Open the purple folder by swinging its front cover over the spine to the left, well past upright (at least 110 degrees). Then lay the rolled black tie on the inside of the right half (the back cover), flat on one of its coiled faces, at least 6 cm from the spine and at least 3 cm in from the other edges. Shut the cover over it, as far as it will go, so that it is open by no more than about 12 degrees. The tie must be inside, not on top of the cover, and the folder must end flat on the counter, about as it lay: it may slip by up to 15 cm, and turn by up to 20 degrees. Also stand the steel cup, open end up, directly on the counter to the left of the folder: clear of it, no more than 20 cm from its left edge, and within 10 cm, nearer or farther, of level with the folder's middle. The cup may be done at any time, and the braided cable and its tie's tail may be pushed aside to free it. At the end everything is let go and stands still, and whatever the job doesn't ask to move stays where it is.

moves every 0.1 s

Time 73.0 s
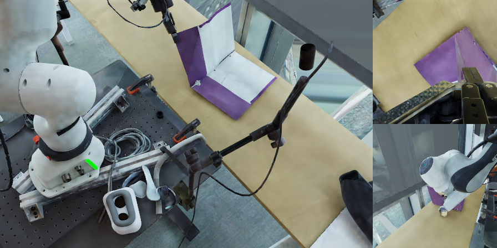C559 R491699462535578448499556583003e432573410

R485516506509500510540
R478523508513500514540
R476526508516500517540
R476526507516500518540
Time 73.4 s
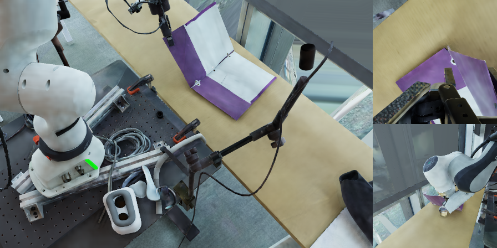C559 R485705464527586456493547588039e434571409

R476526507517501518536
R475523509518501519527
R473520511518501519517
R481494513514500515507
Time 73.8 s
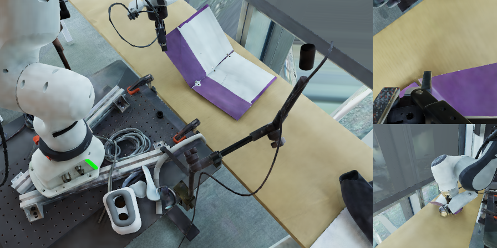C559 R477712467511595470487531594071e438568405

R489469514510500510500
R500447504507497508500
R506435492505495508500
R511434472503492511500
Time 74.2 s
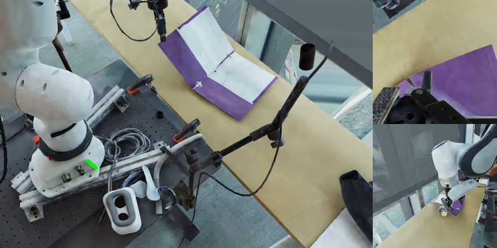C559 R476701469506597476482525595071e439562399

R513437458503490512500
R510455450503490513500
R504471447503490512500
R499484447503490512500
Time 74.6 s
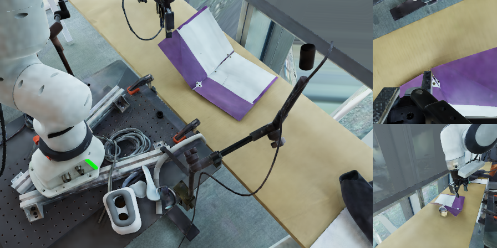C559 R481684455498598478468520593071e438551383

R496493464503493509500
R495498466503493508500
R496501465504493508500
R497503460504492509500
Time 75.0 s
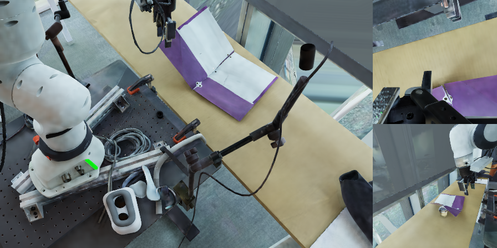C559 R480683444493597477460518590071e437548376

R500503470505495507500
R502502470506495507500
R502502468506494507500
R502503462506492508500
